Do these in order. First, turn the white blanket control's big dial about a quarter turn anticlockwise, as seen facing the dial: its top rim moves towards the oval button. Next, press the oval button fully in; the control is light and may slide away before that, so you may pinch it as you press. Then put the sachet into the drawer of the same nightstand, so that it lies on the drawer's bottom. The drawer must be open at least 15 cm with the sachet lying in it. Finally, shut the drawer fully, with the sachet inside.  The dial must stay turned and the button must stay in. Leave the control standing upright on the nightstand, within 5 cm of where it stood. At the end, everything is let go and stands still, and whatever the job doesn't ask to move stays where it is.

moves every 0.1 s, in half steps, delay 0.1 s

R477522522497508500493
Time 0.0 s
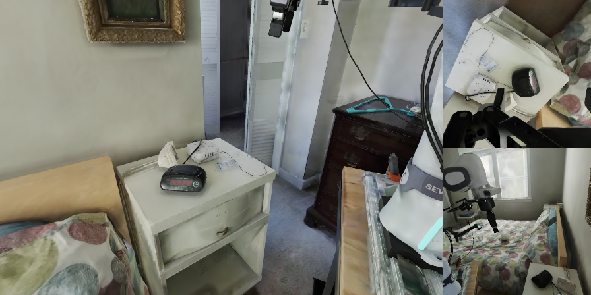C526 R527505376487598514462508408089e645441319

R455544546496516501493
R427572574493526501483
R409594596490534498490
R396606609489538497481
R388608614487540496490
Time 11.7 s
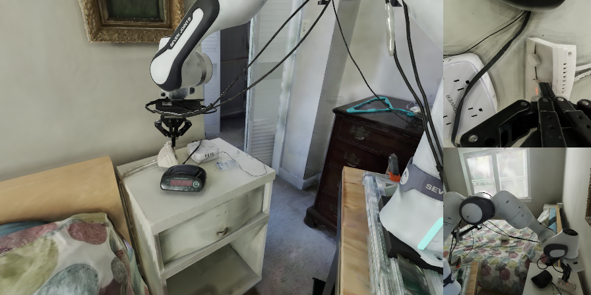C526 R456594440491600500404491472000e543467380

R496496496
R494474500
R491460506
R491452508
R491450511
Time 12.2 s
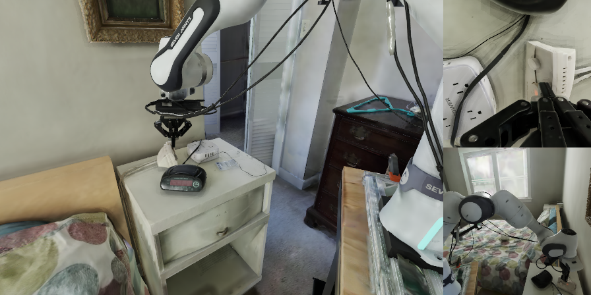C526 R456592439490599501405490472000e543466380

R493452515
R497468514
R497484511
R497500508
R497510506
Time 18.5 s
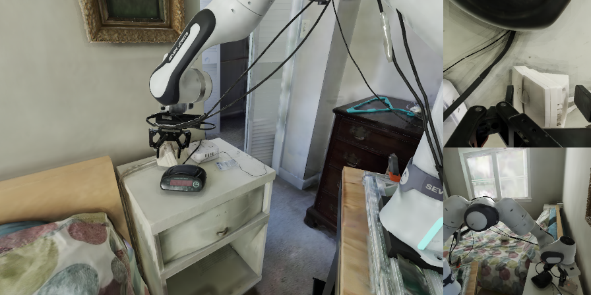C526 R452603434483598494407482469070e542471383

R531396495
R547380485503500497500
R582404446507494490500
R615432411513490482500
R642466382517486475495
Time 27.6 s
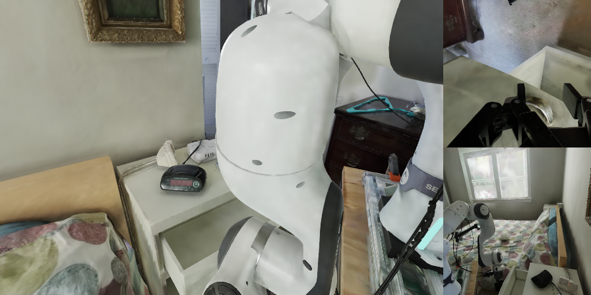C526 R529653354531573561438564456048e529491305

R507490493
R503494497
hold
hold
R497502506
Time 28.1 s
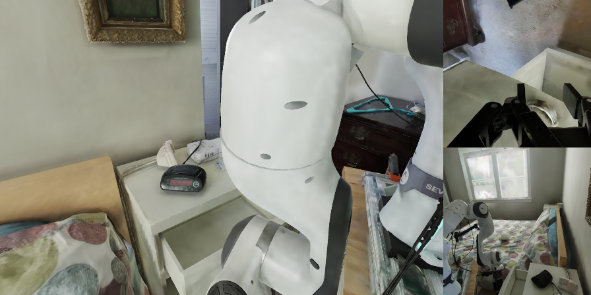C526 R531651353531573561436564456048e530489304

R497502506
R497502506
R499502504
R497502503
R497504503
R499504501
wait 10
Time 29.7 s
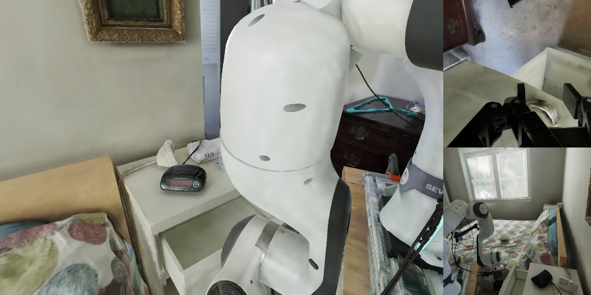C526 R531651353531573561436564457048e530490304

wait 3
R486474491
R473448481
R471408478487502510500
R473370478474506519500
R492330489457510530500
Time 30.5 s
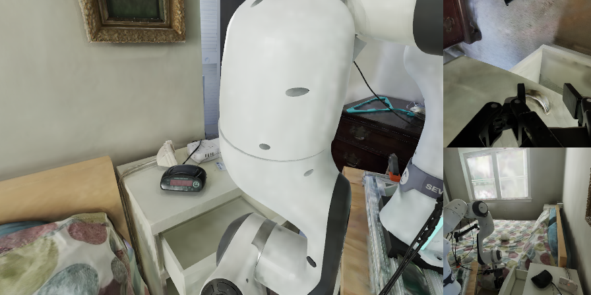C526 R526648351529575559434561455048e532485306

R513302499444512537500
R535286513434512538517
R553282518427514537517
R546306547432494524518
R527328577443472516508
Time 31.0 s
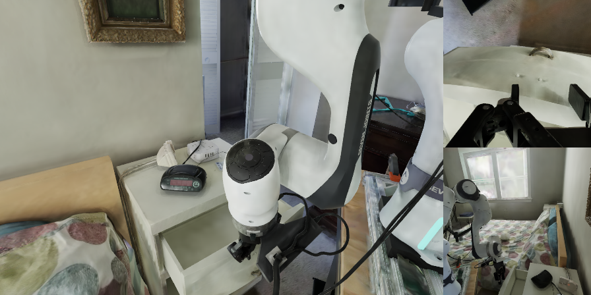C526 R523619355512594531422528444062e544454322

R498364613459452509500
R475392635472438508500
R466414649482430504500
R462428656486424500500e593472591
R456434665489420497500e575484578
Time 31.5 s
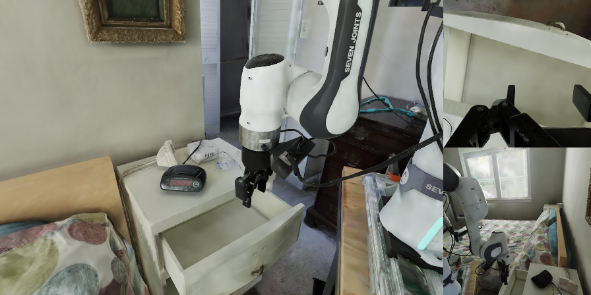C526 R521599376501599510440509421068e565436354

R449434680487416496500e561494572
R446438694487412496500e547504577
R444444704486406497500e535516585
R441474707486404497500e514540606
R440508705486404497500e494564629
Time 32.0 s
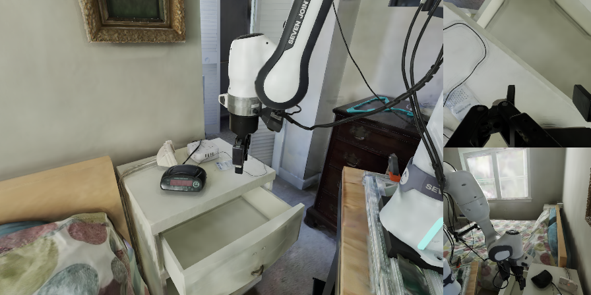C526 R514591403500600505479505402068e573436366

R444556684487414498500e472590644
R448598656490430498500
R457608603490450498500
R465598567493462498500
R474562542497476497500
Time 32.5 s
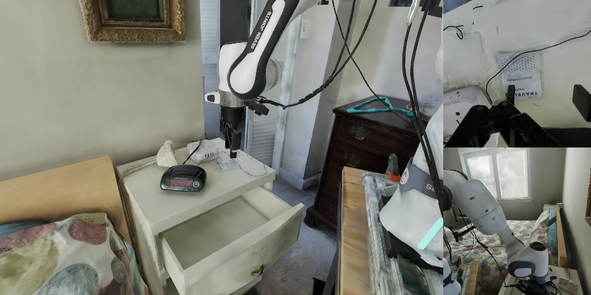C526 R507599432499600500524500403068e570447385

R482528531500486497500
R491502522501494499500
R498492518
R503488514
R504490510
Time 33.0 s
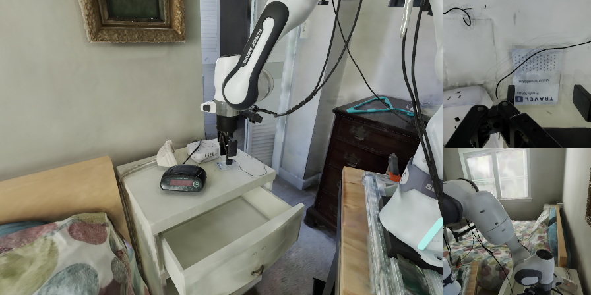C526 R504606435499600499531499405068e567454391

R506492509
R506492506
R506494503
R503496500
R500496497
